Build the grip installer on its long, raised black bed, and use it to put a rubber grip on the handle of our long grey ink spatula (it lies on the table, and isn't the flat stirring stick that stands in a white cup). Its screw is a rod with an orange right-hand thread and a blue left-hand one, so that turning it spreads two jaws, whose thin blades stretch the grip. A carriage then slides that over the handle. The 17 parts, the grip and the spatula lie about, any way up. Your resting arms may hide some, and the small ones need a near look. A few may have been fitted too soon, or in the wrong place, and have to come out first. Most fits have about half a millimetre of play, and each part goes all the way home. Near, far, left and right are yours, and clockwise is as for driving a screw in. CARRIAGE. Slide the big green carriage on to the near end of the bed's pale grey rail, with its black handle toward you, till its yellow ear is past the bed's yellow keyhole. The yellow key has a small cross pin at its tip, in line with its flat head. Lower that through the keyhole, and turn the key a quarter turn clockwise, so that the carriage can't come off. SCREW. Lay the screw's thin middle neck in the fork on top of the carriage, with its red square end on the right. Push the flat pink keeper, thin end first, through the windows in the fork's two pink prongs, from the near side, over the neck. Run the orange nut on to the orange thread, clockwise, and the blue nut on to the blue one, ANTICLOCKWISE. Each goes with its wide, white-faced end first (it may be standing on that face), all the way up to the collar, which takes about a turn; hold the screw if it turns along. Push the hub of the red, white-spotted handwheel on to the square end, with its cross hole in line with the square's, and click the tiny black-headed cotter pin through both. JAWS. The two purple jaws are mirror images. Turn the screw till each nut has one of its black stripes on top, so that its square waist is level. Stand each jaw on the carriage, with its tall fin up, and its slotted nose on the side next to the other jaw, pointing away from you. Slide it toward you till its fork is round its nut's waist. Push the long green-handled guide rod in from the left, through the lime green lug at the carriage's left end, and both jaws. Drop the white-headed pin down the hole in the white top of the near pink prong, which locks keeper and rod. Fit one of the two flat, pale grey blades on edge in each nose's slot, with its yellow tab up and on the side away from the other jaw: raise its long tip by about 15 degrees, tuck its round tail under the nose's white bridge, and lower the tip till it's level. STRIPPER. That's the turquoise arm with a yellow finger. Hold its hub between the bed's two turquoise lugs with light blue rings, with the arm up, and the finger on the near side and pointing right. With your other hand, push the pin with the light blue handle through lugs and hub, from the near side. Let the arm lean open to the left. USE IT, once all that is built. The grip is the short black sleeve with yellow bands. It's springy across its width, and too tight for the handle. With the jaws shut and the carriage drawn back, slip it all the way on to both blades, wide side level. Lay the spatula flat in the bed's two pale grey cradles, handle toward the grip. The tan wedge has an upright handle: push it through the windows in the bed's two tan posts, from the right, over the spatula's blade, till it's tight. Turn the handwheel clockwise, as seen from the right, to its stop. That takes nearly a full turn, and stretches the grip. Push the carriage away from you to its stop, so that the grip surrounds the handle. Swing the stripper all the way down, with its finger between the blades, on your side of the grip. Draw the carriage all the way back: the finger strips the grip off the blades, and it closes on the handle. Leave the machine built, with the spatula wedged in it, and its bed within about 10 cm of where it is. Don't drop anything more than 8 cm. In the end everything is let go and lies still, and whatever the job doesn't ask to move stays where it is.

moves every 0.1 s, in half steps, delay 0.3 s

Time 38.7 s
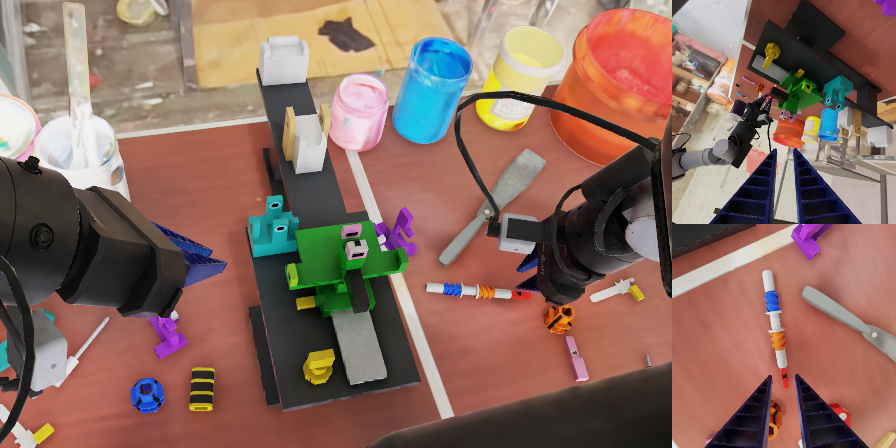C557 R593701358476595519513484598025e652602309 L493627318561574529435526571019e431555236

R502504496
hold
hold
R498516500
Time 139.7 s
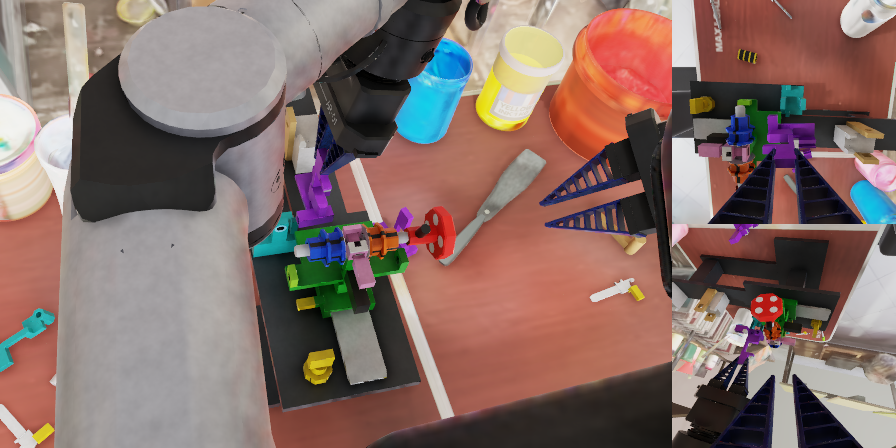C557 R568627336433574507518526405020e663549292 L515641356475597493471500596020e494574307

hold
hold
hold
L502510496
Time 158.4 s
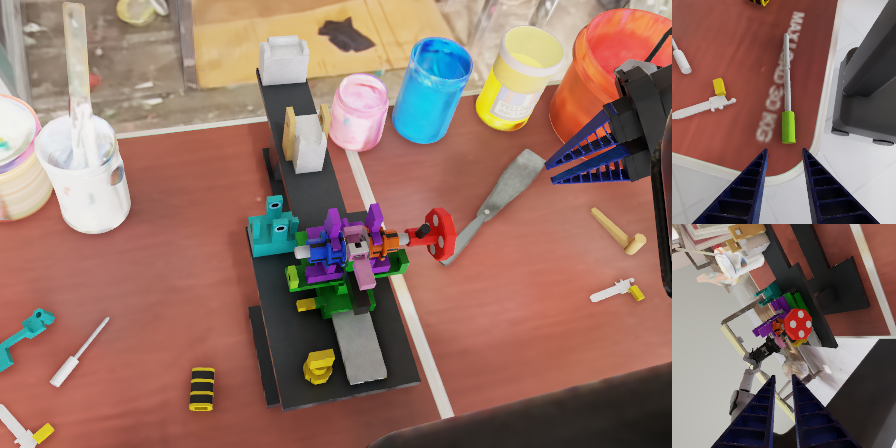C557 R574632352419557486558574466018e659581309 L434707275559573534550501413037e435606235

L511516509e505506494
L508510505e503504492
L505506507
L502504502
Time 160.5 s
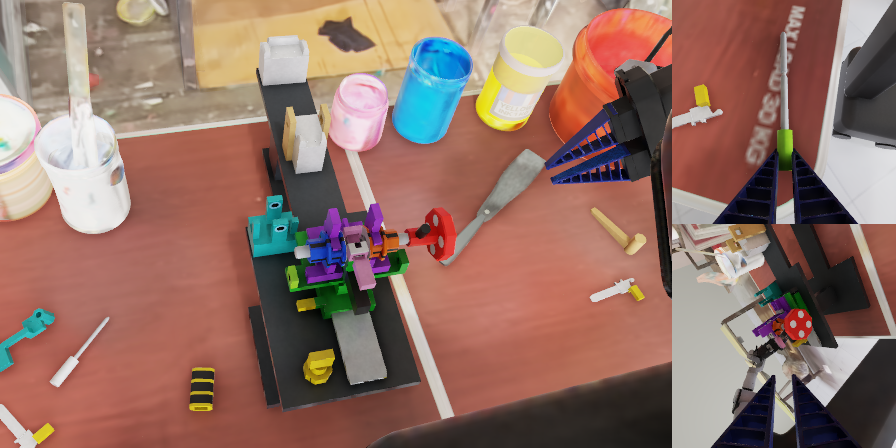C557 R574632352419557486558574466018e659581309 L440713277559573534549500413015e436608234

L540436555547508515490
L550436572560512521490
L552438574562512523490e525510422
L548436576564512523490e539540422
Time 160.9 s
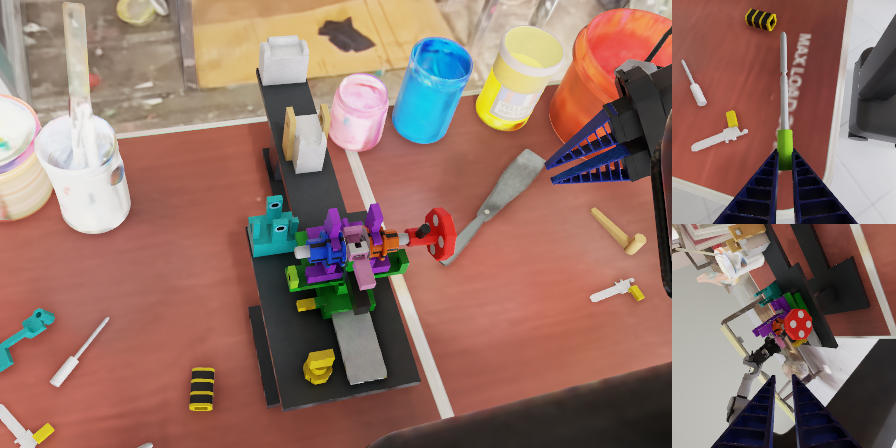C557 R574632352419557486558574466018e659581309 L442702283555571544547518413015e433597226

L543432583568508522490
L542434579566508521490
L542436579564510521490
L542434579564510523490
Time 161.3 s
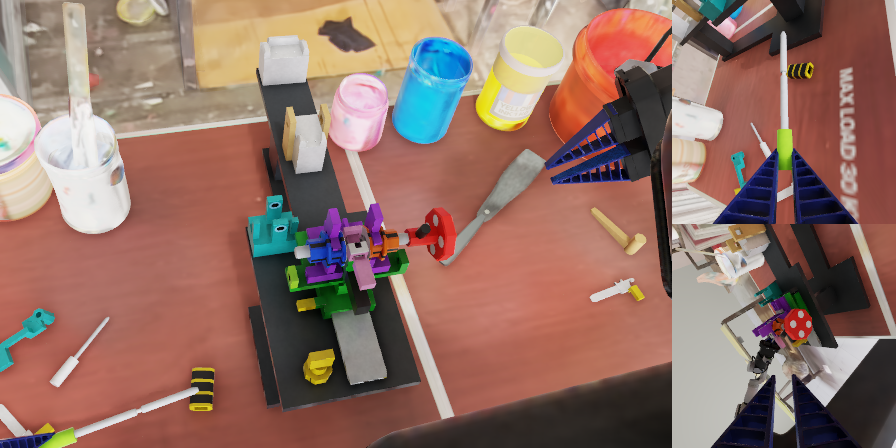C557 R574632352419557486558574466018e659581309 L453689299550553569531563429015e438599213

L538440575560508523490e563590511
L535446568554508520490e559584529
L522454557545506515490
L517462548537506512490
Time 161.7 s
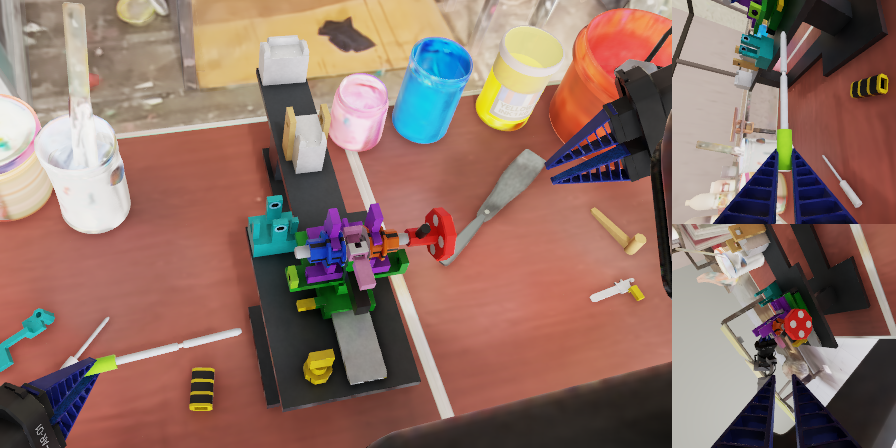C557 R574632352419557486558574466018e659581309 L462676315550524583513593465015e448615209

L513478532525504509490
L508484521515502506490
L501492510506500503490
L500496504
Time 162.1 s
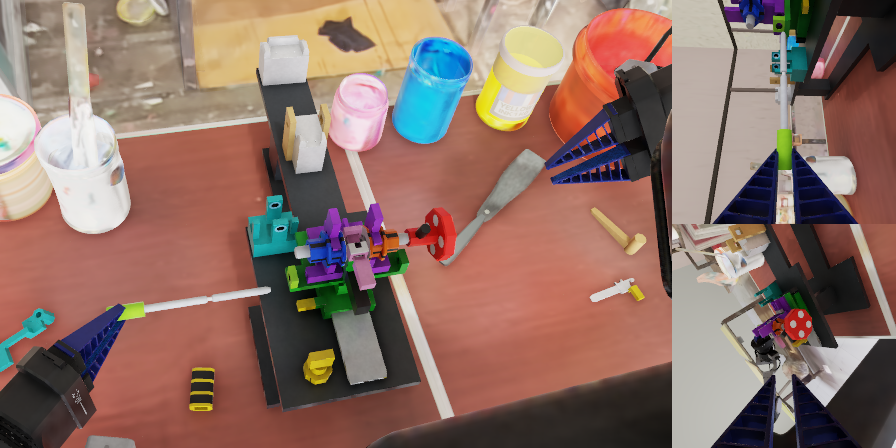C557 R574632352419557486558574466018e659581309 L468667326553504585501600495015e456627215

hold
hold
L504502500
L510502501
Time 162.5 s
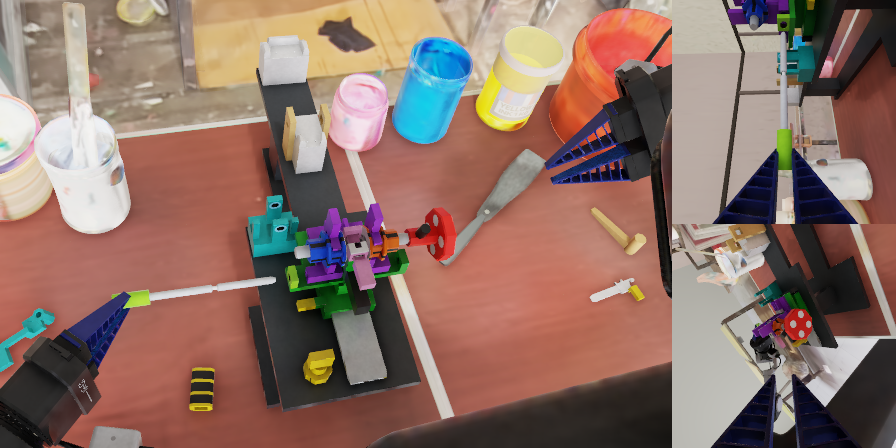C557 R574632352419557486558574466018e659581309 L469666328553501585499600500015e457629218

L514502502502498498490
L514502500
L512502499
L510502501
L510502501
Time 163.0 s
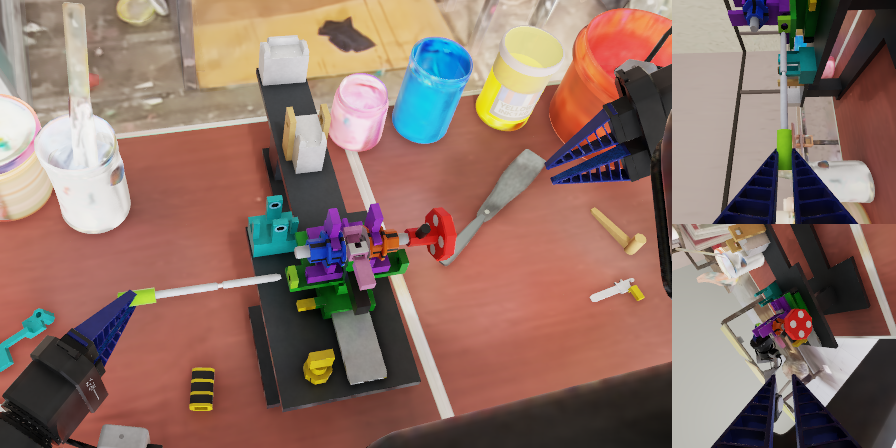C557 R574632352419557486558574466018e659581309 L471666329552500585499600501015e458629217

L510502501
L510502501
L510502501
L518500502
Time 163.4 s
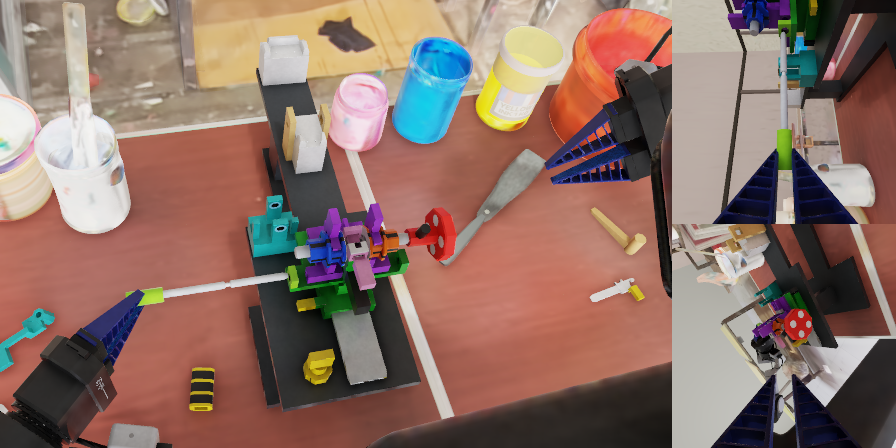C557 R574632352419557486558574466018e659581309 L472666329552499585500600501015e459630217

L526500505
L528500505
L528500505
L528500505
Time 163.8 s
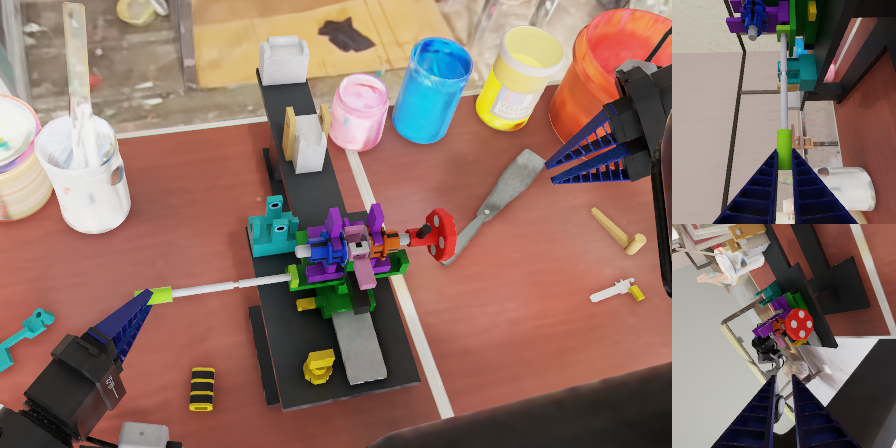C557 R574632352419557486558574466018e659581309 L474666330552500585500600501015e460630216

L526500505
L518500502
L514500502
L514500502
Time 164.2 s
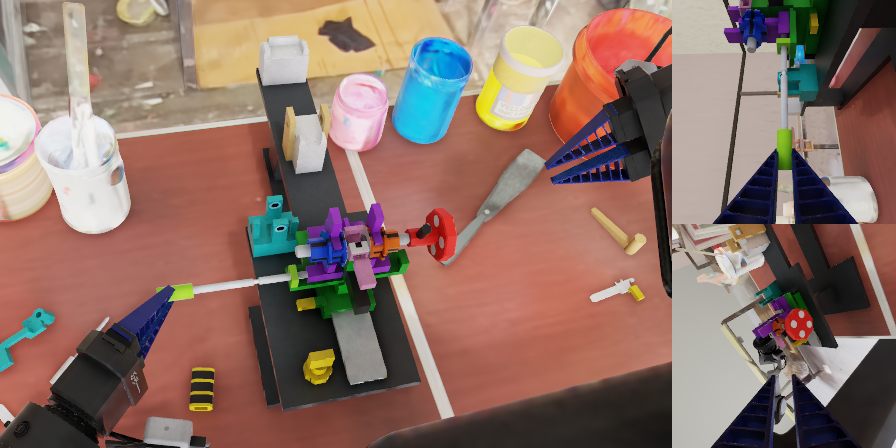C557 R574632352419557486558574466018e659581309 L480666331552500585500600501015e462631216

L516500502
L514500502
L510500501
L508500501
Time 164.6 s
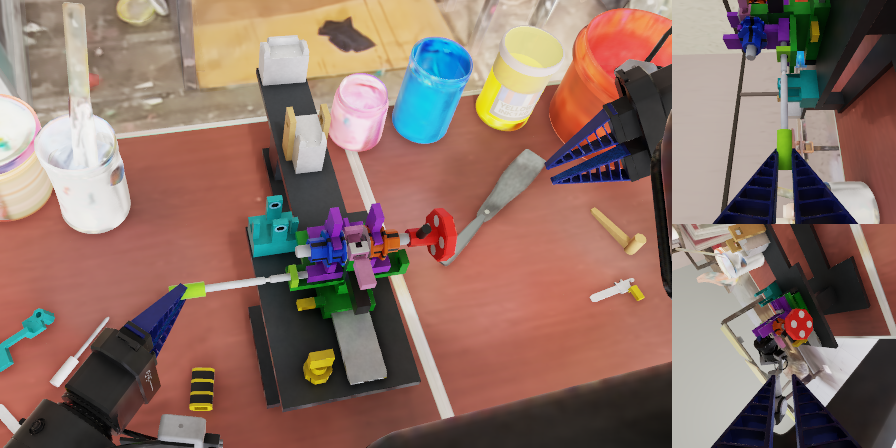C557 R574632352419557486558574466018e659581309 L483666332552500585500600501015e463632215

L508500501
L506500501
hold
hold
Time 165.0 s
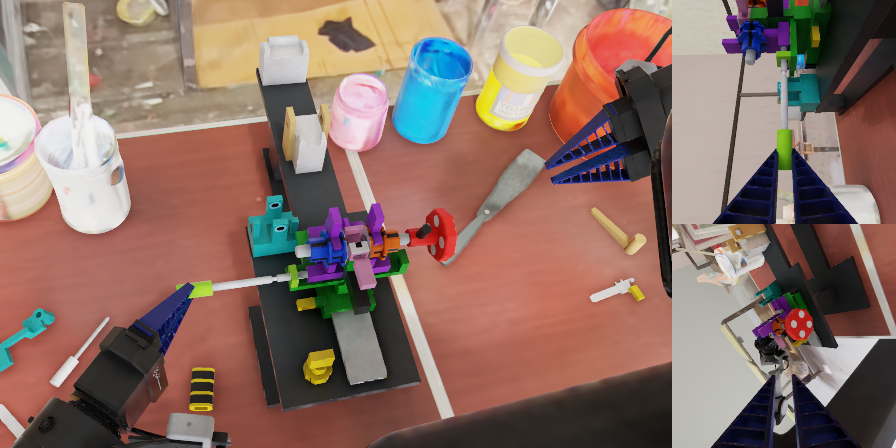C557 R574632352419557486558574466018e659581309 L485666332552500585500600501015e464632215

hold
L508500501500500500508
L514500502
L518500502498498500500
L516498504
L512498501
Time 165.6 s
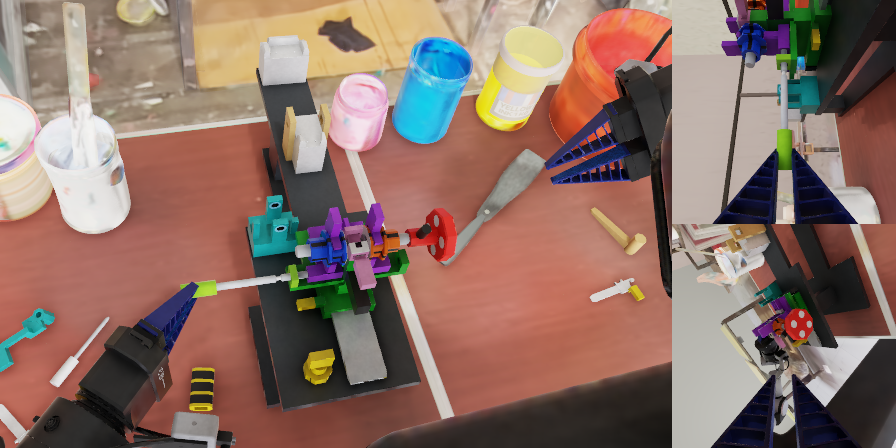C557 R574632352419557486558574466018e659581309 L486666332552500585500600501015e464632215

L508500501
L508500501
L508500501
L514500504
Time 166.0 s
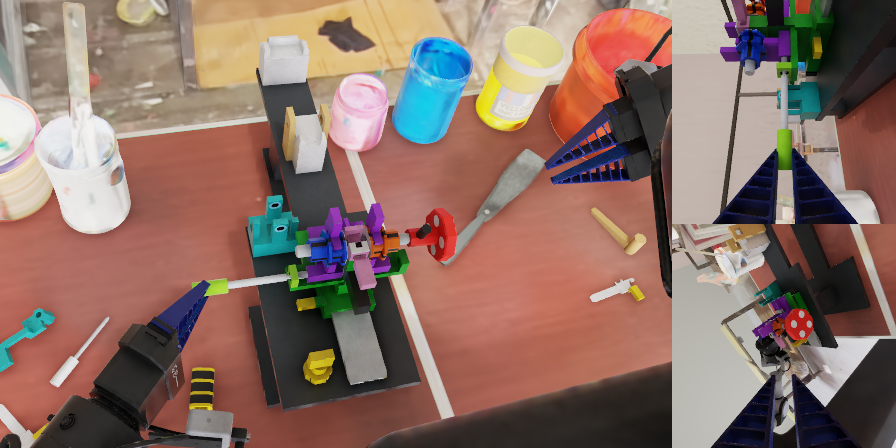C557 R574632352419557486558574466018e659581309 L489666333551500586499600500015e465633214

L522500504
L524500505
L524500505
L523500507
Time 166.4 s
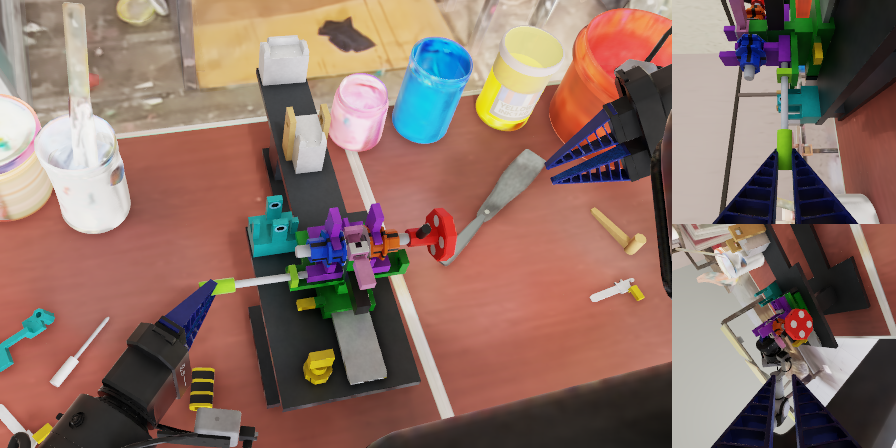C557 R574632352419557486558574466018e659581309 L491666333551500586500600500015e466633214

L523500507
L524500505
L526500505
L525500507
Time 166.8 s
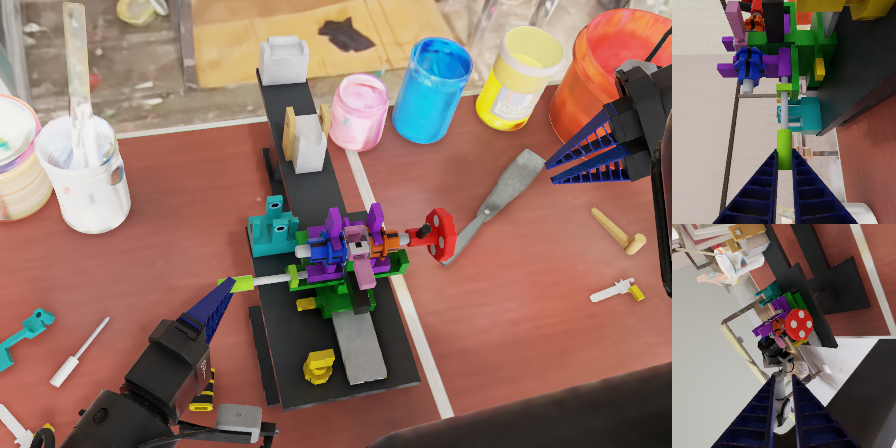C557 R574632352419557486558574466018e659581309 L496666334551500586500600500015e468634214

L523500507
L514500504
L512498503
L512500503
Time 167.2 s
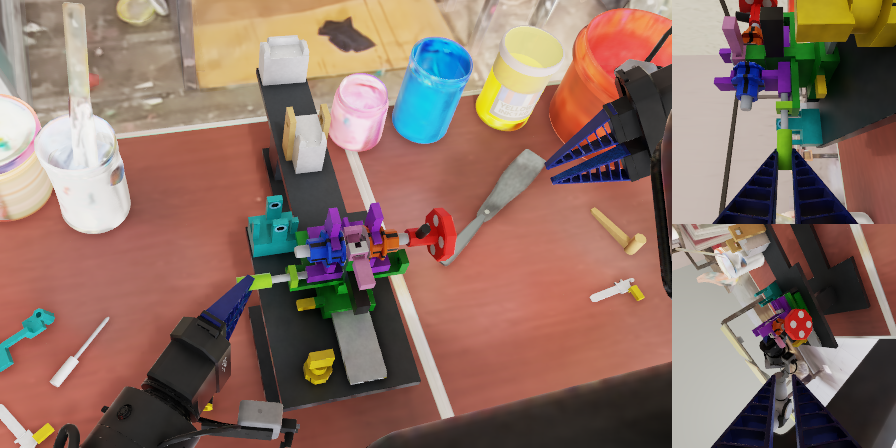C557 R574632352419557486558574466018e659581309 L501666336551500586500600500015e470635215

L514500504
L512500503
L510498503
L508498503
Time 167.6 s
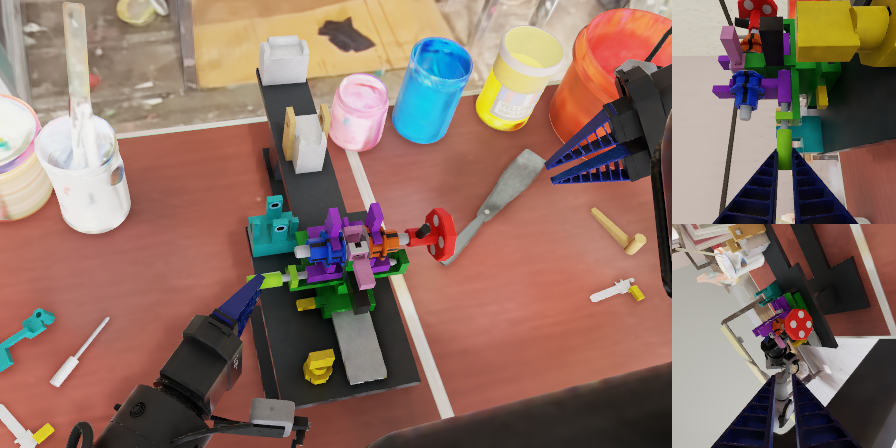C557 R574632352419557486558574466018e659581309 L504666336551500586500600500015e471636215

L508500503
L508500503
L506500503
L504500502
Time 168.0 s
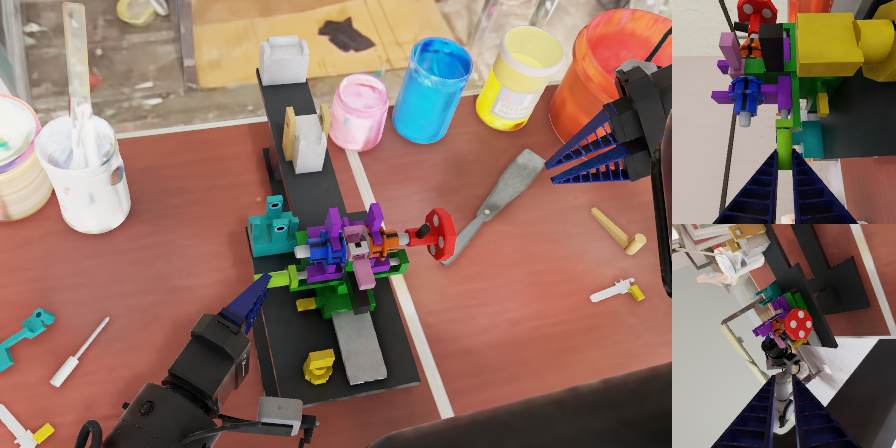C557 R574632352419557486558574466018e659581309 L505666336551500586500600500015e472636215

L504500502
L504500500
L504500500
L504500500
L504500500
L504500500
L504500500
L504500500
L504500500
L504500500
L504500500
R485504492505496492519 L502500500500500500514
R468510484510490483520 L500500500500500500510
R447514472515482471512 L498500500500500500505
R435518469518480466500
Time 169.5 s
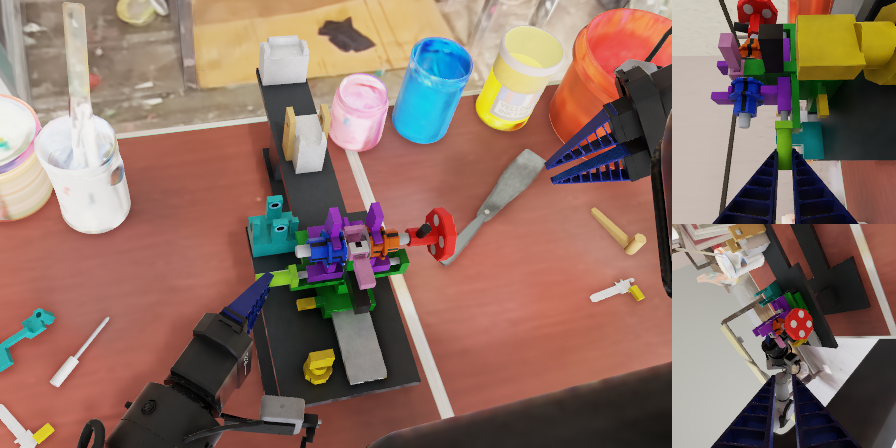C557 R574632352420558487559574466022e659581309 L506666337551500586500600500017e472637215

R416518459522474460500 L493500493
R408524454525470452500 L488500485
R403522451526466450500 L477502467
R407522454526468450500 L471502457
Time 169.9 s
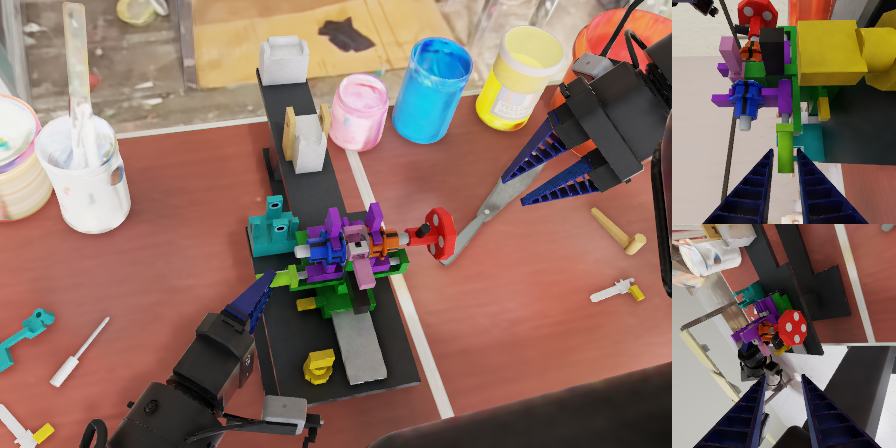C557 R565636348433573486574564478037e655579314 L506666337551500586500600500025e473637215

R414520458523472454500 L450520462500508522500
R424520463521474458500 L433536472499518542500
R439518473518480466500e357492519 L413550484500528558500
R452514481515484471500e381492503 L409558488499532566500
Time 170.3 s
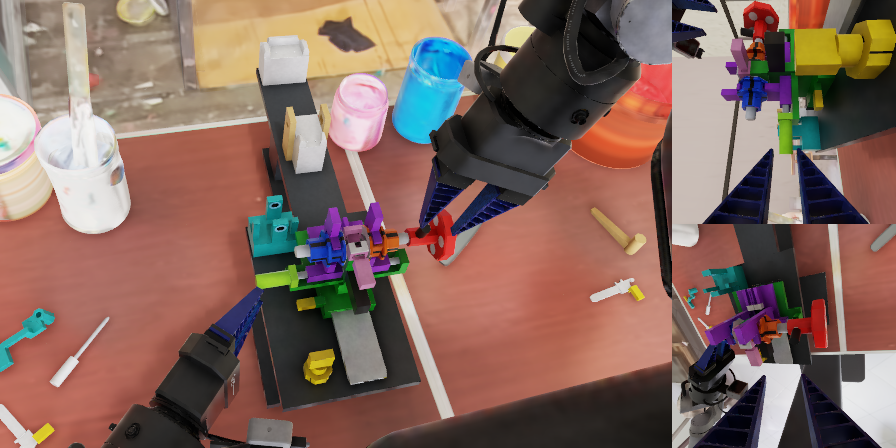C557 R546641339467594490594534504037e630578332 L503666331551500586500600500025e472635211

R469510489510490481500 L402560493500532570500
R479506494507494487500 L405560490500534570500
R492504499503498492500 L405560490498534570500
L405560490498532570500
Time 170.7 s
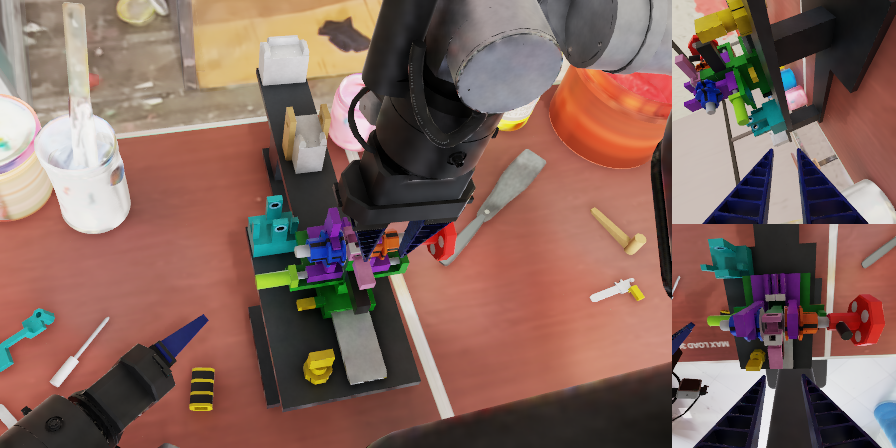C557 R532645332493600500597507522037e600576337 L488676326562523575462592504025e455627216

Re504480500 L406558492500532570500
Re504478500 L404558492500532570500
R504500504 L410552492499530562500
L418548491498528558500
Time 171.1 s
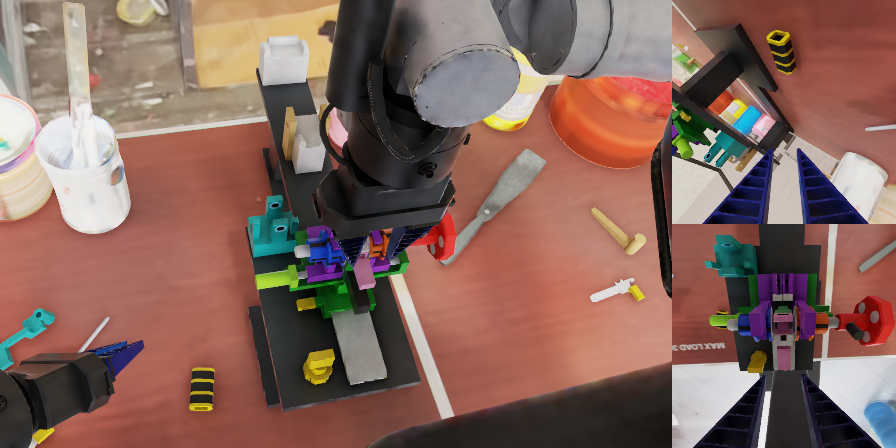C557 R529646331499600502597501525037e592575336 L466691324556560557419555522025e442616226

L434538493499522546500e494494513
L450528495500518536500e499502506
L466520498501510524500
L476514499500506516500
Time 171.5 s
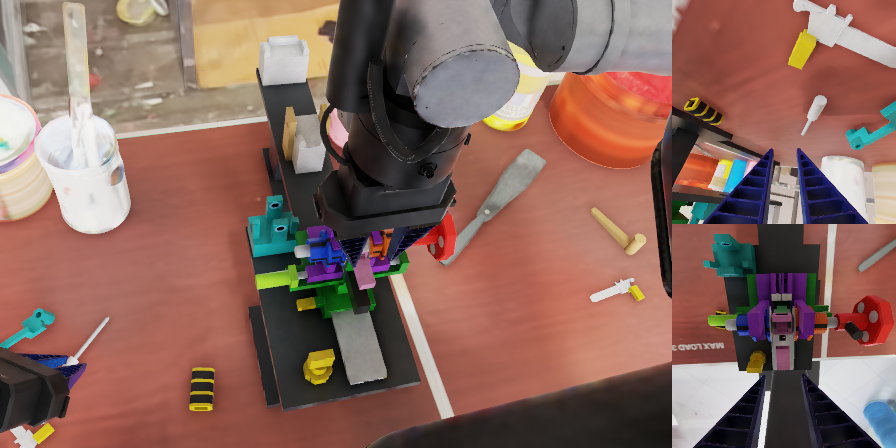C557 R529646331499600502597500525037e592573336 L448702322535581547410515541025e438611232

Re502486500 L486508498499504508500
Re502486500 L494500501
hold
hold
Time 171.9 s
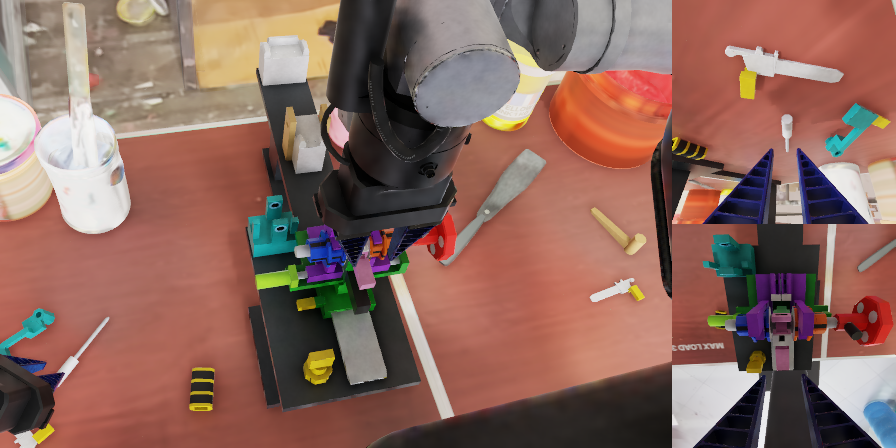C557 R529646331499600502597500525037e593572336 L442706321525586544412501548025e438612233

hold
R498514500
R498528500
R500536500
R500538502
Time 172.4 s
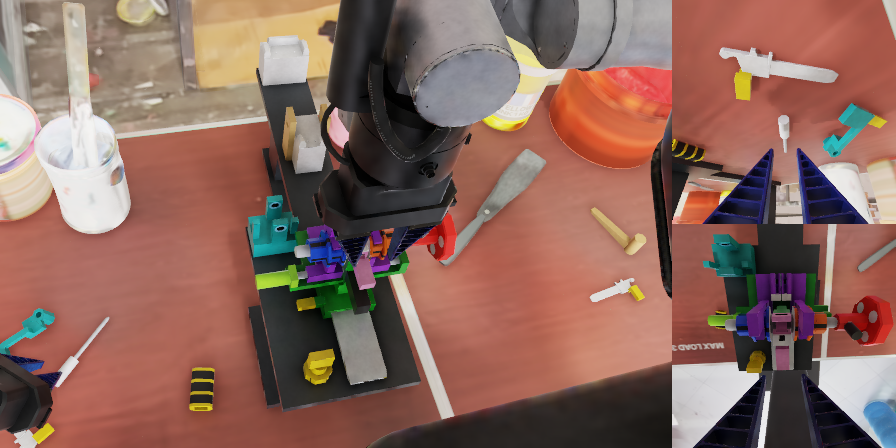C557 R529646332499600502597500525037e592572336 L441706321524586544412500548025e438612234

R500532500
R500526500
R500518500
R500512500
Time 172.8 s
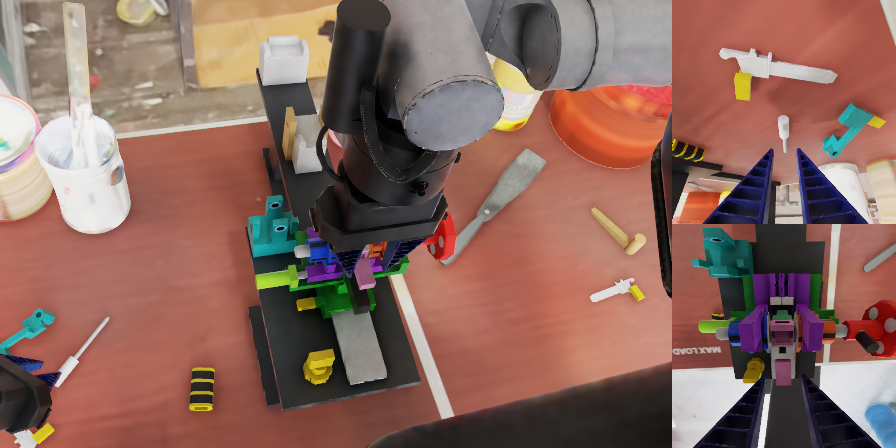C557 R529653332499600502597500525037e592574336 L441706321524586544412500548025e438611234

R498506500
hold
hold
hold
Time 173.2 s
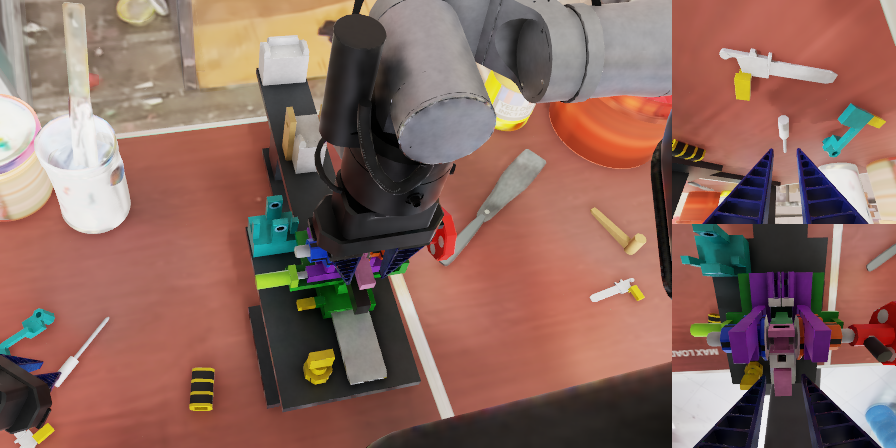C557 R529656332499600502597500525037e592576336 L441706321524586544412500548025e438611234

R500502502502500500462
R500500502502500500462
R500500500500500500476
R500498500500500500485
R500498500500500500485
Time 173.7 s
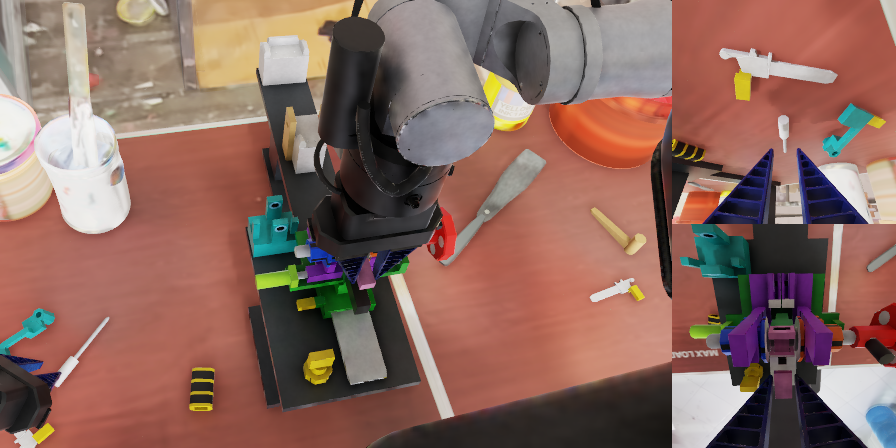C557 R529656332499600503597500525024e592576336 L441706321524586544412500548025e438611234

R500500500500500500485
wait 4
R500498500496502500490
R500496500492504499490
R498496504494504499490
R497498508
R499500508
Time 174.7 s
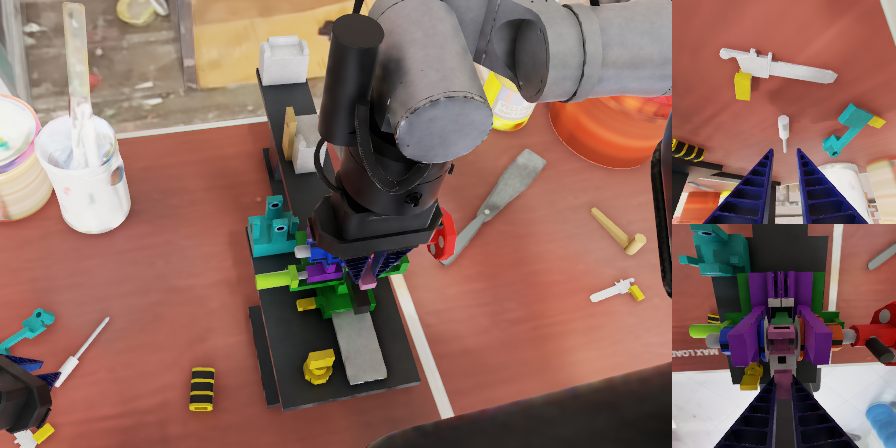C557 R529656332499600501597500524015e592576336 L441706321524586544412500548025e438611234

R497500508
R497500510
R499498508
R500498504
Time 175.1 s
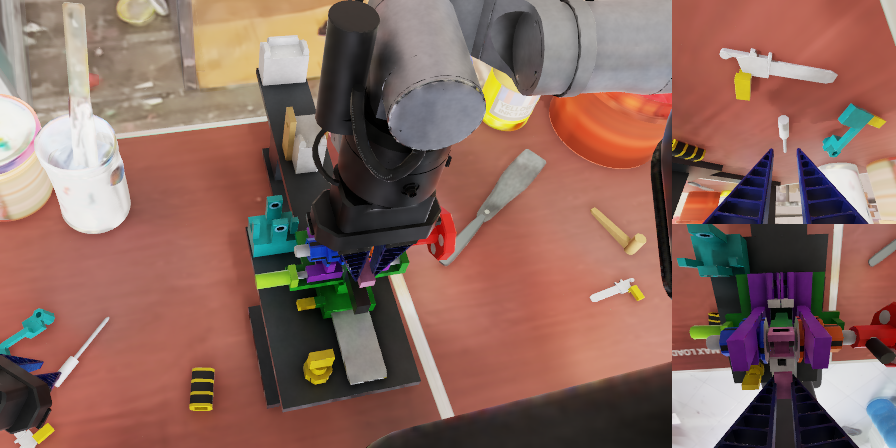C557 R529656332500600499597501523015e591577336 L441706321524586544412500548025e438611234

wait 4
R500498502502500500490
R500498500
R500498502
R498498504
R497498506
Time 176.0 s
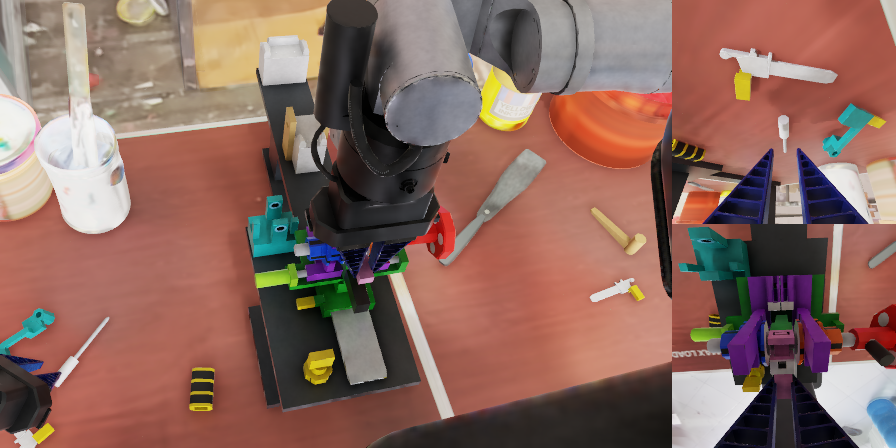C557 R529656333500600499597500523015e591577336 L441706321524586544412500548025e438611234

R497498508
R497500508
R497500506
R499498506
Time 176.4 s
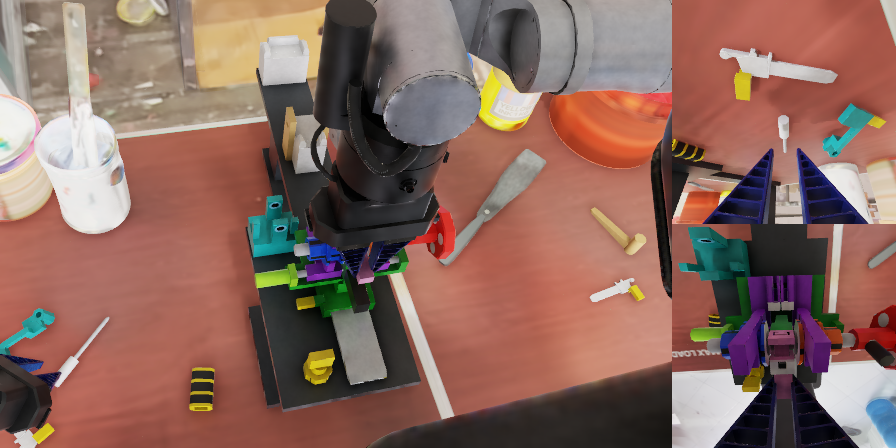C557 R529656333500600499597500523015e591577336 L441706321524586544412500548025e438611234

R500498504
R498500504
R500500504
R500498504
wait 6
L504512504500500500509
L507524509500498500509
L509532511500498500505
L506532515
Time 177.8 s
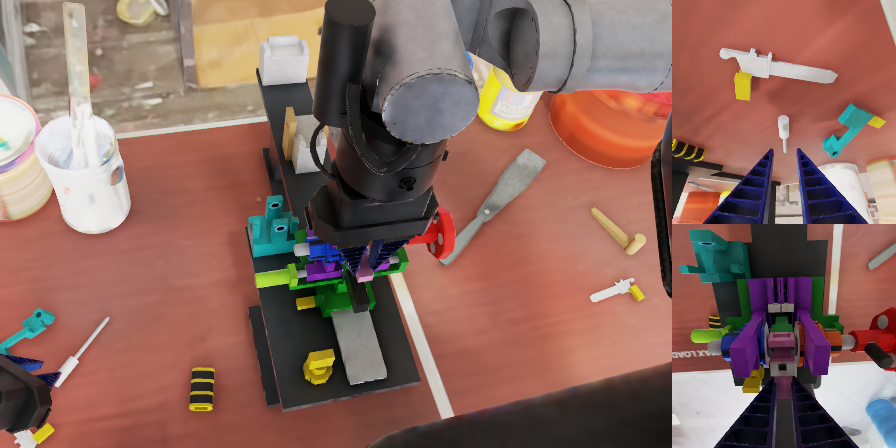C557 R529656334500600499597500523015e591577336 L441706321524586544412500548027e438612234

L504528515
L505522511
L503516506
L502510504
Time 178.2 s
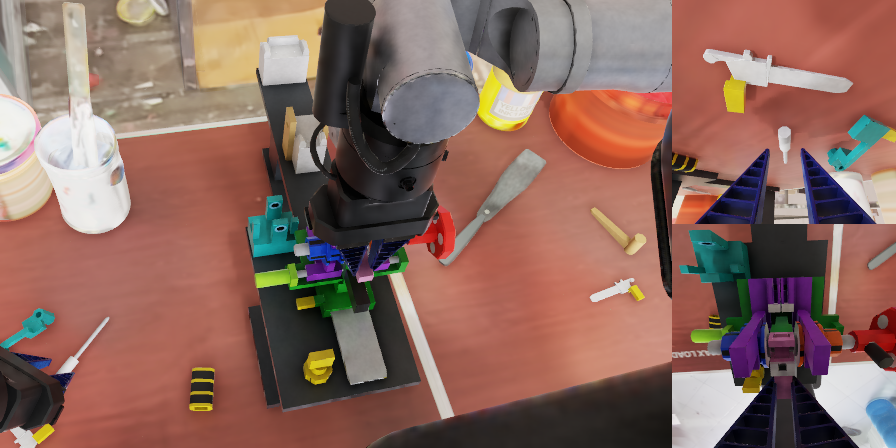C557 R529656334500600499597500523015e591577336 L443711324524586544412500547033e440616237

L500506502
hold
hold
hold
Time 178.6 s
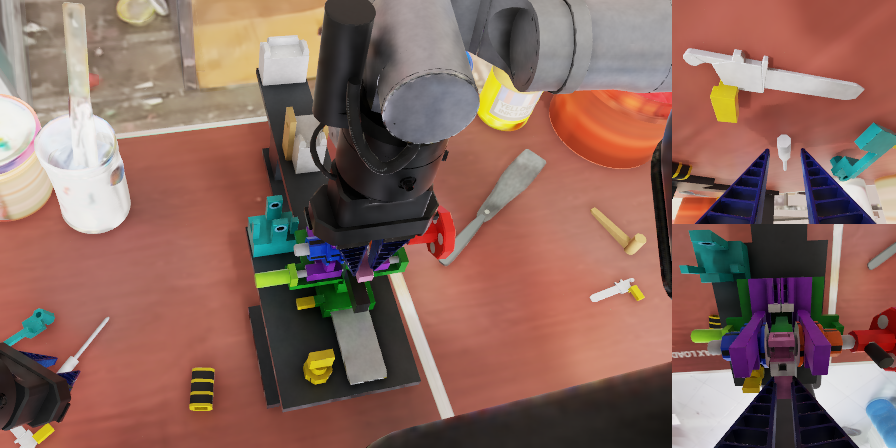C557 R529656334500600499597500523015e591577336 L443714325524586544412500547033e442618239

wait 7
L500500500500500500466
L500500500500500500466
L500500500500500500481
L500500500500500500490
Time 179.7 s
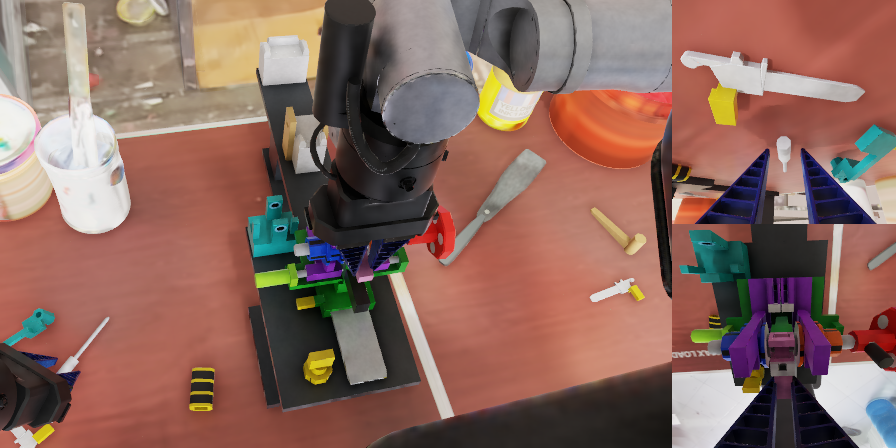C557 R529656334500600499597500523015e591577336 L443714325524586545412500547027e442618239

L500500500500500500490
L500500500500500500490
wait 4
R500500502502500500514 L500478500
R500500500500500500510 L500456500
R500500498500500500507 L506432503507518507490
R503504490 L518420504513534511490
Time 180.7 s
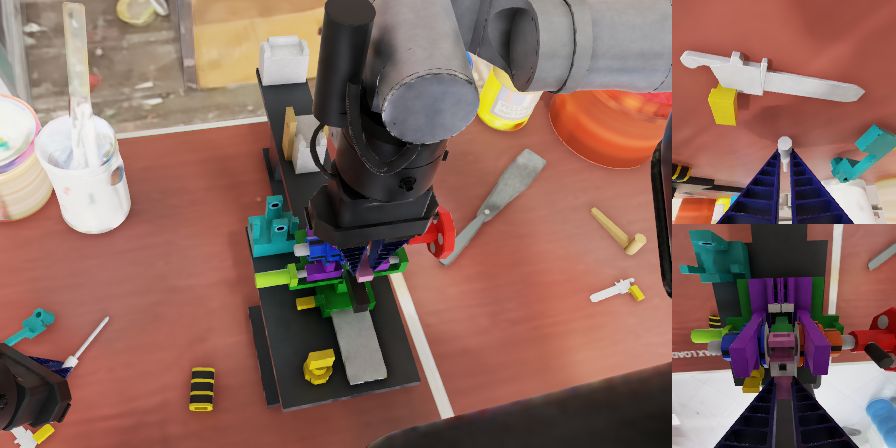C557 R529656334500600499597500523016e591577336 L444714325524586544412500547011e442617239

R503496490 L527408509518548518490
R503488490 L533402512524562523490
R503472490 L545402513528566523490
R505460489 L549406511530564523490e490474483
